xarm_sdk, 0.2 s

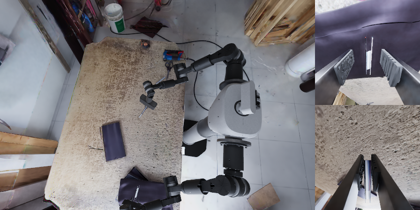R 573 -73 135, 16 8 -98, -91 39 -12, 12. L 529 659 112, -2 -17 -98, 100 -9 0, 43. Camera 419 311 1436, 5 -30 -95, -99 -16 0
right.set_servo_cartesian([572.7, -72.8, 135.3, -172.9, 7.6, -111.9])
right.set_gripper_position(127)
left.set_servo_cartesian([529.2, 658.9, 112.5, -179.7, 10.1, 85.0])
left.set_gripper_position(461)

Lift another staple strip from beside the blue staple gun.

right.set_servo_cartesian([541.4, -30.5, 137.2, -170.9, 5.8, -103.7])
right.set_gripper_position(0)
left.set_servo_cartesian([529.1, 658.9, 112.4, -179.7, 10.1, 85.1])
left.set_gripper_position(468)
